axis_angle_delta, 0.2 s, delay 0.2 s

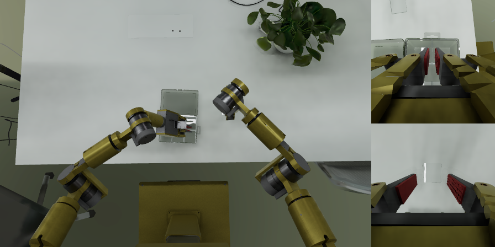R 579 -191 46, 1 -1 -100, -100 -10 -1, 60. L 485 -24 60, -3 -49 -87, -100 6 0, 11. Camera 323 -14 1356, 14 0 -99, -1 -100 0

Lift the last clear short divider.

right position: 0.2 -0.9 -2.4; rotation: 0.26 0.22 0.94 1.4; gripper: 6.1
left position: 0.1 0.9 1.7; rotation: 0.26 0.64 0.72 0.1; gripper: 2.1
